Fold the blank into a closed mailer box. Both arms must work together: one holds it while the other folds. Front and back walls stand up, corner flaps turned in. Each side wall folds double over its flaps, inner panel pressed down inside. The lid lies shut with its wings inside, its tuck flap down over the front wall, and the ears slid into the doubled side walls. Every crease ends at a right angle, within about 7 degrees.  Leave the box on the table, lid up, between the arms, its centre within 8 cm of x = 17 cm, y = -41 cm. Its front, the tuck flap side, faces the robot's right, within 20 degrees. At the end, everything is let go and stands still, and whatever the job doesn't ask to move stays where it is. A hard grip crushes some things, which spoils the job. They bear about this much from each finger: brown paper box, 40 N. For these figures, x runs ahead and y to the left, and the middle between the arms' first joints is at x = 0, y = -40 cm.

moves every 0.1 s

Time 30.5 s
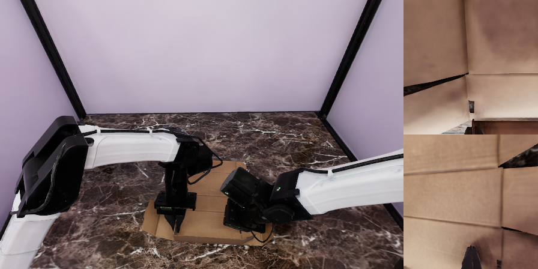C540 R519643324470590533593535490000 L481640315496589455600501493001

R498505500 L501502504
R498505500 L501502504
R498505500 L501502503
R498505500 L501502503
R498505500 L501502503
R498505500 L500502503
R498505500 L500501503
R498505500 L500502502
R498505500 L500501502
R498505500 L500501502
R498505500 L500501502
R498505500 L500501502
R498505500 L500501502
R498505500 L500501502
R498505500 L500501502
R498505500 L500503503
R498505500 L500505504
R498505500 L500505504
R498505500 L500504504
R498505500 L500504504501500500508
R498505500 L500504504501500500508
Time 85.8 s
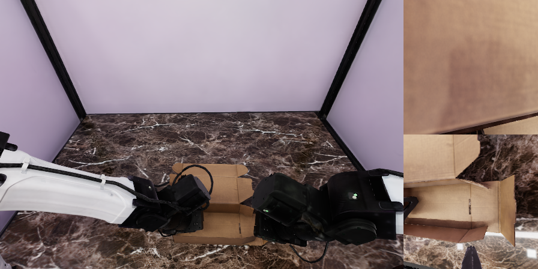C540 R533622310473587541594533491000 L494642324532587538595468495000

L495512495497501502500
L495512495496501502500
R497508490500498501500 L495510496496501502500
R494515479500497501500 L496509497497501502500
R494523480500497500500 L496509497497502502500
R498529488 L496509497497502502500
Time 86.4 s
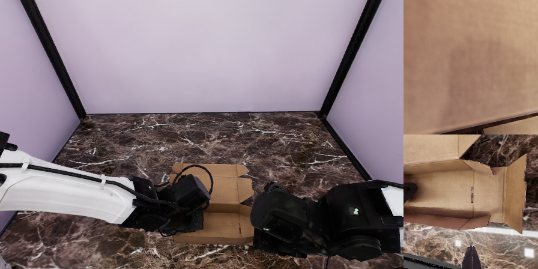C540 R531625304472588539594533495000 L494642324532587538595468495000

R501531499 L496509497497501502500
R501530503 L496509497497501502500
R499523504501502502500 L496509497496501502500
R498518504501502503500 L496509497497501502500
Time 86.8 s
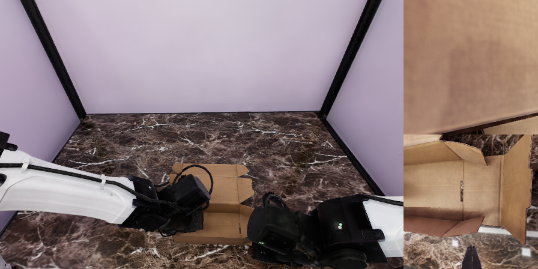C540 R531633304473588538595531495000 L494642324532587538595468495000

R496511507501501503500 L496509497497501502500
R495507511 L496509497497501502500
R497506515 L496509497497501502500
R497505517 L496509497497502502500
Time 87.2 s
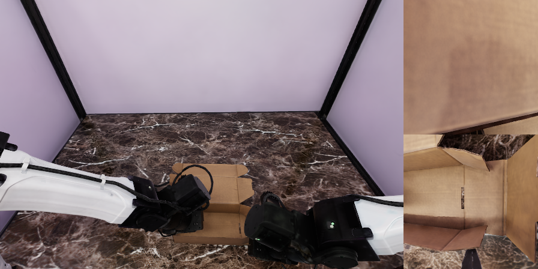C540 R531635306473588540594532492000 L494642324532587537595468495000

R495502516 L496509497497502502500
R491501514 L496509497497501502500
R486499512500497502500 L496509497497501502500
R482498511499497503500 L496509497497501502500
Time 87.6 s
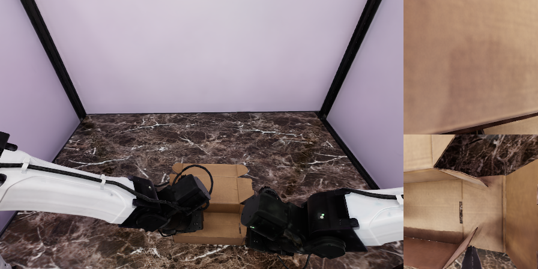C540 R530636311475588541595531492000 L494642324532587537595468495000

R480498509499497503500 L496509497497501502500
R480498508499497503500 L496509497497501502500
R485498505499497503500 L496509497497501502500
R490499503499498503500 L496509497497501502500
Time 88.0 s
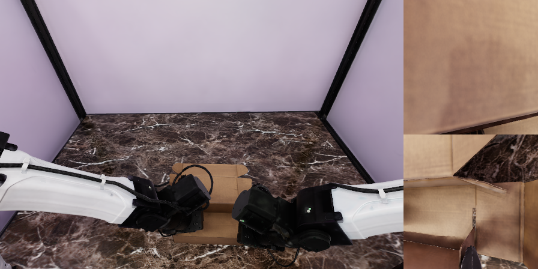C540 R526636313474588540595531492000 L494642324532587537595468495000

R497490502500498503500 L496509497497501502500
R502481502500498502500 L496509497497501502500
R502469502500498502500 L496509497497501502500
R501458502500498503500 L496509497497502502500
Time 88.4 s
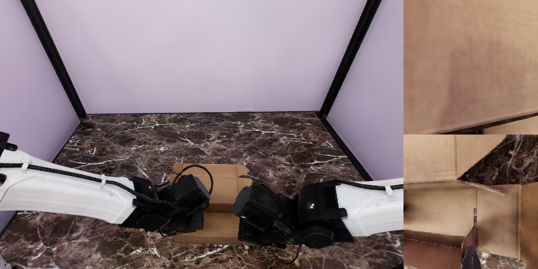C540 R526631313474588541594532492000 L494642324532587537595468495000

R507467514498497503500 L496509497497502502500
R517483525496497501500 L496509497497501502500
R524498531494497499500 L496509497497501502500
R523503532494494499500 L496509497497501502500
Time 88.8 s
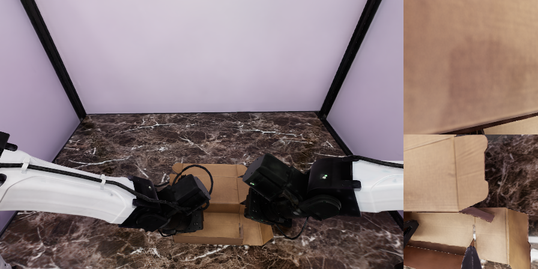C540 R531625323474588540594533488000 L494642324532587537595468495000

R518501530494492500500 L496509497497501502500
R514500529495491501500 L496509497497501502500
R507507518496491502500 L496509497497501502500
R499516506497491502500 L496509497497501502500
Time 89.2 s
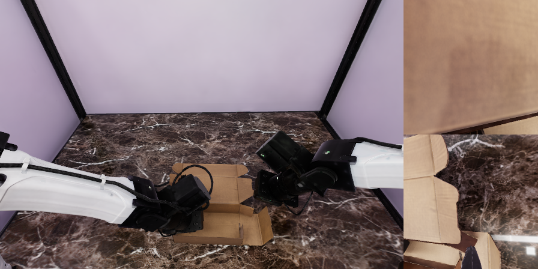C540 R538626332474590536594532487000 L494642324532587537595468495000

R494523498498492502500 L496509497497501502500
R494529495498493502500 L496509497497501502500
R490526498499495502500 L496509497497501502500
R484520502500496503500 L496509497497501502500
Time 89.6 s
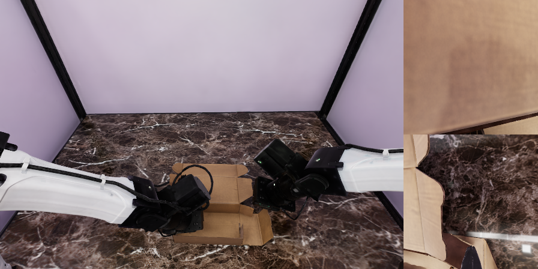C540 R537633332474591533595530490000 L494642324532587537595468495000

R481510500501497504500 L496509497497502502500
R481505495501497504500 L496509497497501502500
R484500490501497504500 L496509497497501502500
R488498490501499504500 L496509497497501502500
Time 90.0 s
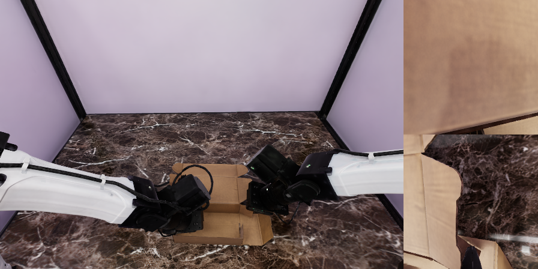C540 R533635330472591532595531493000 L494642324532587537595468495000

R493499490 L496509497497501502500
R496500494 L496509497497501502500
R497500494 L496509497497501502500
R496499493 L496509496497502502500
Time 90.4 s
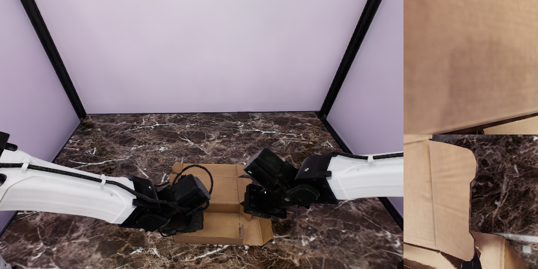C540 R531635328472590532595532493000 L494642324532587537595468495000

R495500491 L496509497497501502500
R495500491 L496509497497501502500
R498500494 L496509497497501502500
R500500497 L496509497497501502500
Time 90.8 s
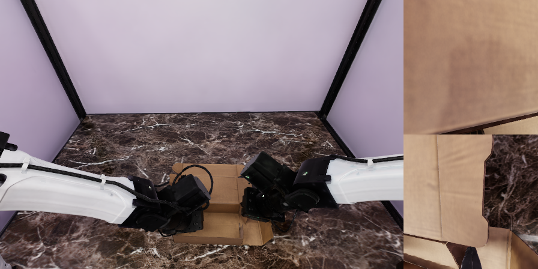C540 R530635326472590532595532493000 L494642324532587537595468495000

L496509497497501502500
L496509497497501502500
L496509497497501502500
L496509497497501502500
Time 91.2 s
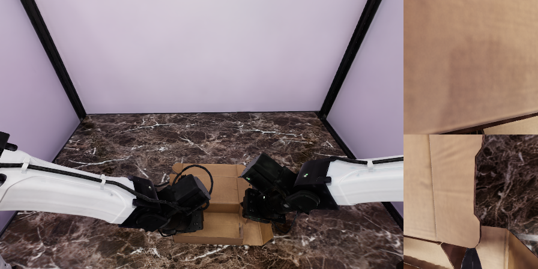C540 R531636326472590532595532493000 L494642324532587537595468495000

R499497500 L496509497497502502500
R497496501 L496509497497501502500
R498498501 L496509497497501502500
L496509497497501502500
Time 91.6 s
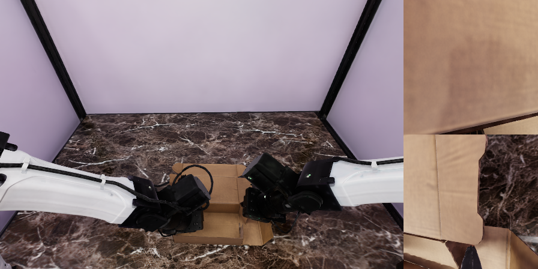C540 R530635326470589534594534493000 L494642324532587537595468495000

L496509497497501502500
L496509497497501502500
L496509497497501502500
R496501496 L496509497497501502500
R491500493 L496509497497502502500
R487501493 L496509497497501502500
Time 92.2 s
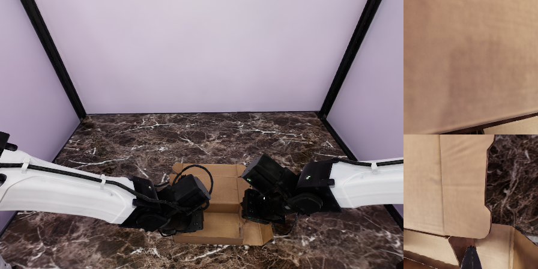C540 R529635324469589533594534494000 L494642324532587537595468495000

R484500495 L496509497497501502500
R488500500 L496509497497501502500
R493500503 L496509497497501502500
R501491504 L496509497497501502500
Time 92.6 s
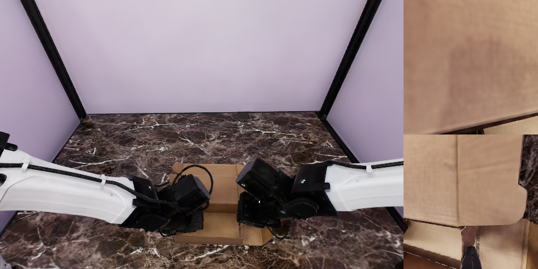C540 R526635322469589533594535494000 L494642324532587537595468495000

R506483503 L496509497497501502500
R505471503 L496509497497501502500
R504460504 L496509497497502502500
R501466502502501495523 L496509497497501502500
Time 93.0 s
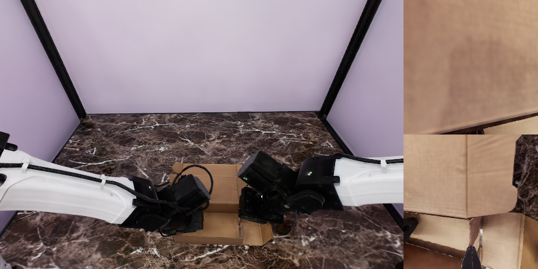C540 R526628323468589533593535494003 L494642324532587537595468495000

R502480498503502489523 L496509497497501502500
R505495493504503483540 L496509497497501502500
R505503490504503480524 L496509497497501502500
R507512494503504483515 L496509497497501502500
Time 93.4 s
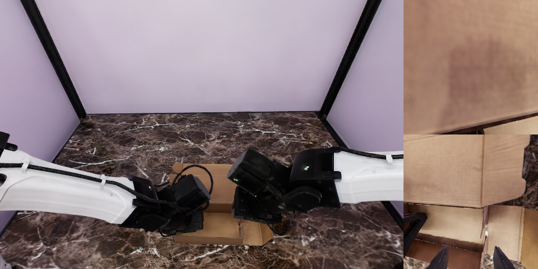C540 R524624320477590537596527496046 L494642324532587537595468495000

R509517500502504488500 L496509497497501502500
R509521504501504492500 L496509497497501502500
R507524504501503494500 L496509497497501502500
R506529503500502495500 L496509497497501502500
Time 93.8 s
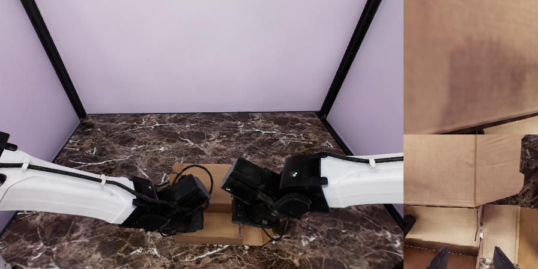C540 R525628320483591538598521495046 L494642324532587537595468495000

R505531503500502496500 L496509497497501502500
R502529503500502497500 L496509497497501502500
R500527504 L496509497497501502500
R500522504 L496509497497502502500
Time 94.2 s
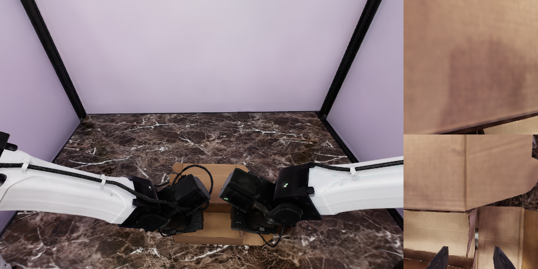C540 R525635320484591537598520494046 L494642324532587537595468495000

R501517504 L496509497497501502500
R501512504501501498495 L496509497497501502500
R500509503501501498495 L496509497497501502500
R502509502501501497492 L496509497497501502500
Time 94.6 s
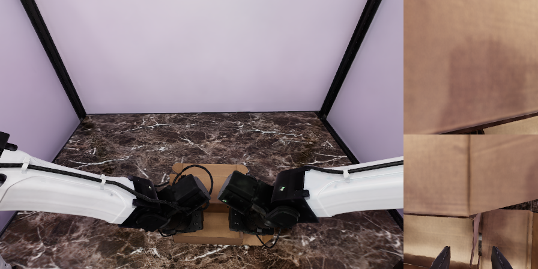C540 R524637320483591538598521494041 L494642324532587537595468495000

R504509502500501496492 L496509497497501502500
R504508501500501496492 L496509497497501502500
R504508501500501496492 L496509497497502502500
R504508501500501496492 L496509497497502502500
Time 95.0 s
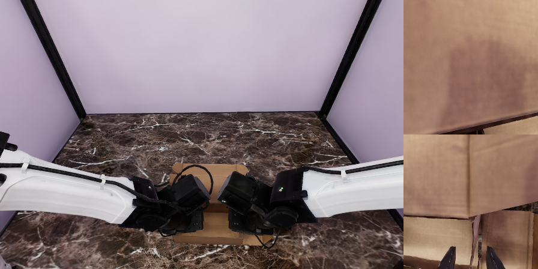C540 R524638320484591538598520494030 L494642324532587537595468495000

R504507501500501497492 L496509497497501502500
R503503501500500498492 L496509496497501502500
R501500501500500499492 L496509497497501502500
R501499500500500500492 L496509497497501502500
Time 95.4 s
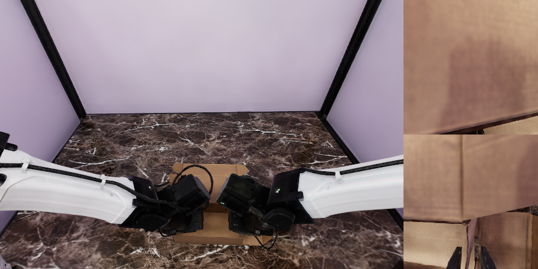C540 R524639321486591538598518493019 L494642324532587537595468495000

R501500500500500500492 L496509497497501502500
R501500500500500500493 L496508497497501502500
R501500500500500500494 L496509497497501502500
L496509497497502502500
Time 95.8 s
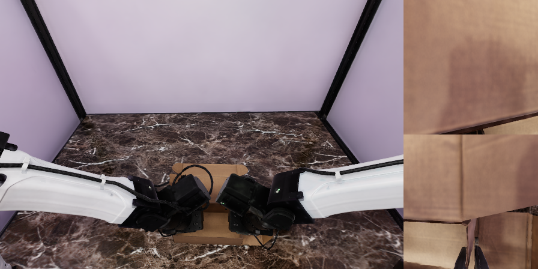C540 R524639321486591538598518493008 L494642324532587537595468495000

L496509497497501502500
L496509497497501502500
L496509497497501502500
R501500500500500500495 L497508497496501497500
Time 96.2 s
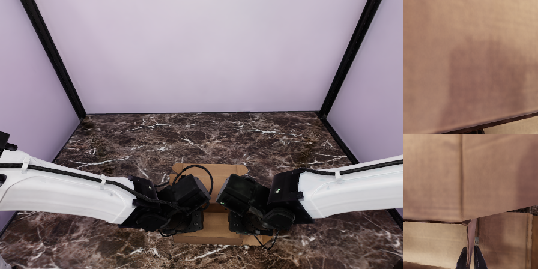C540 R524639321486591538598518493006 L494642324532587537595468495000

R501500500500500500495 L497508498496502492500
R501500500500500500518 L498508497496502492500
R500500500500501501519 L497509497497502495500
R500500500500501501515 L496511497497501499500
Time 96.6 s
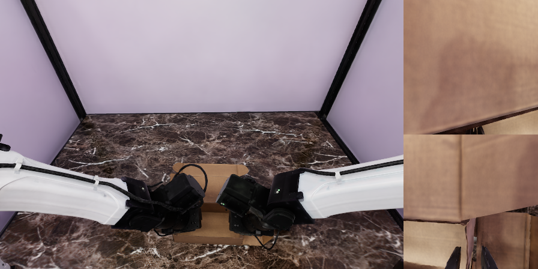C540 R525639320486591538598517494022 L495642324538585536592461495000

L495511497
R498498501 L495511497
R498498501 L495512497
R498485501 L495512497497501501500
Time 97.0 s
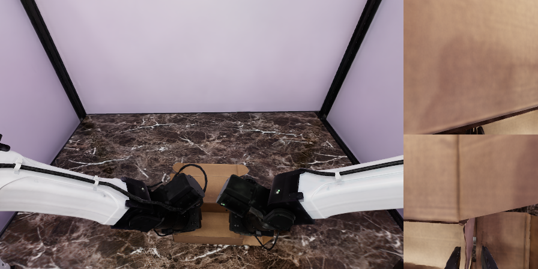C540 R525639320486591538598518493022 L495642324539585536592460495000

R499472500 L495511497
R501458500 L495512497497501501500
R501447501 L495512497
R502458501 L495511497
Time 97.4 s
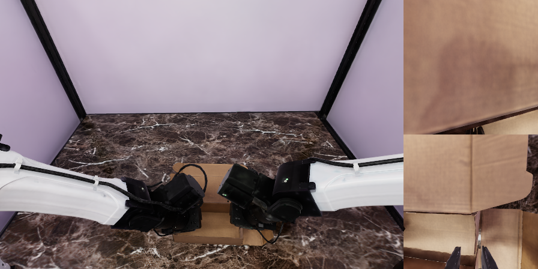C540 R524629321484590539598520493022 L495642324539585536592460495000

R508469499 L495511497
R512480497498499496500 L495511497
R518486497498499498522 L495511497
R519487498499499501522 L495511497
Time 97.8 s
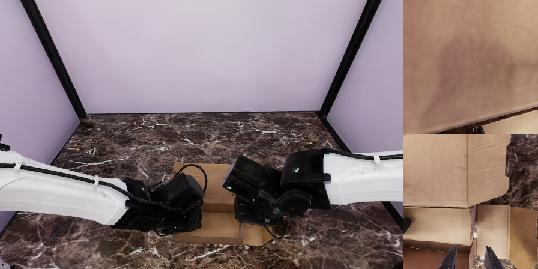C540 R527624320485591539598519492036 L495642324539585536592460495000

R521490498500499503515 L495511497
R520497496 L495511497
R515501495499497501500 L495512498
R510502497499496501500 L495511497
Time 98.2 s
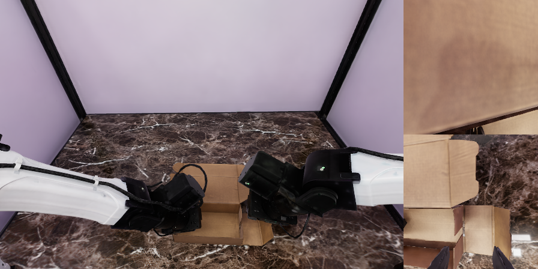C540 R534623320484590540597521491044 L495642324539585536592460495000

R508501497499496501500 L495511497
R506499498499496502500 L495511497
R505499498499497503500 L495511498
R505500498499497502500 L495511498
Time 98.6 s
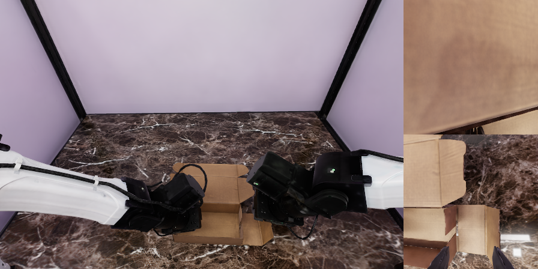C540 R537623320483590540597522491044 L495642324539585536592460495000

R502499498499497502500 L495511498
R499499498499496501500 L495512498
R498499498499496501500 L495511497
R498500498499496501500 L495511498
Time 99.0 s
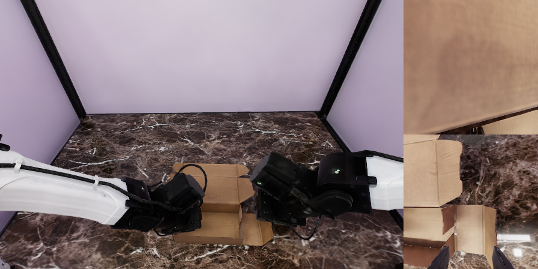C540 R538623320483590540597523491044 L495642324539585536592460495000

R498499498499497501500 L495511498
R498499498499497501500 L495511498
R498499499 L495511498
L495511498
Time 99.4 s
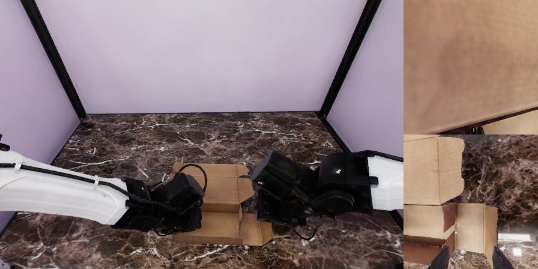C540 R537623319481590539597523493044 L495642324539585536592460495000

L495511498
L495511498
L495511498
L495511498
L495511498
R512507499 L495511497
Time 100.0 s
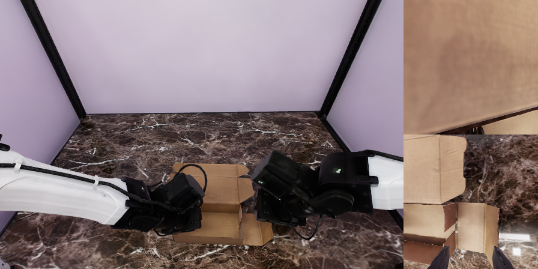C540 R537623319481590538597524494044 L495642324539585536592460495000

R525514499500502500500 L495511498
R522521499 L495511498
R510522500 L495511498
R493527502501499501495 L495511498
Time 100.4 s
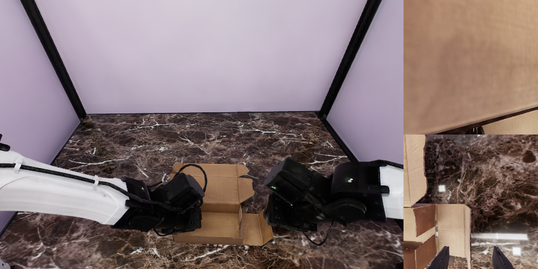C540 R544629319482590539597523491044 L495642324539585536592460495000

R488534502500499501495 L495511498
R489529501500499500492 L495511498
R488518501500499500492 L495511498
R488506501501499501492 L495511498
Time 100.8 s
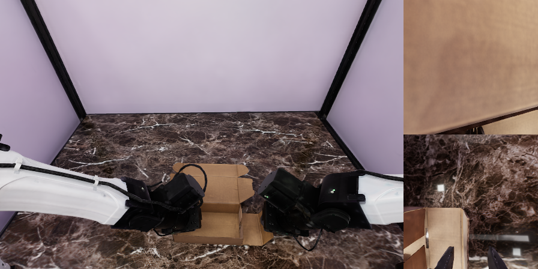C540 R543636319482590539597523491033 L495642324539585536592460495000

R490503500501500501492 L495511498
R493503499500500500492 L495511498
R495502499500500500492 L495511498
R496502500500501499492 L495511498
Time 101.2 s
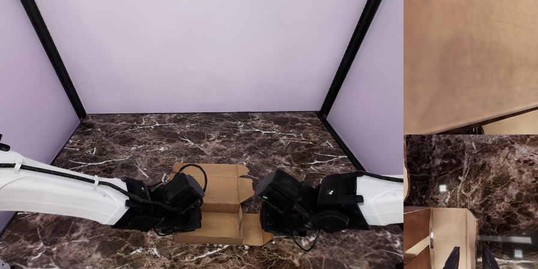C540 R541636319481590539597524492023 L495642324539585536592460495000

R497503500500501499492 L495511498
R497502500500501499492 L495511498
R497499501500501500492 L495511498
R497497503501501501493 L495511498
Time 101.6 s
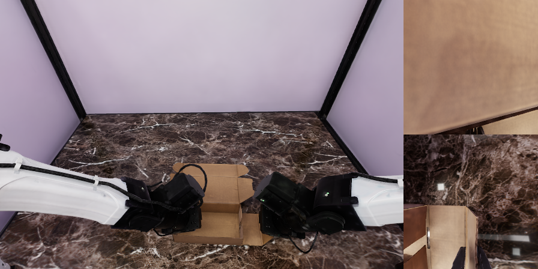C540 R541638319482591538597523492011 L495642324539585536592460495000

R498496503501501501495 L495511498
R499498502501501500495 L495511498
R500499501501500500495 L495511498
L495511498
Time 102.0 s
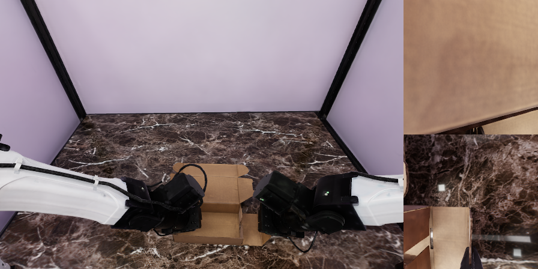C540 R541637319482590539597523492001 L495642324539585536591460495000

L495511497
R501499502 L495512497
R501499502 L494512497
R500496502 L494512497
R500493501 L494512497498501502500
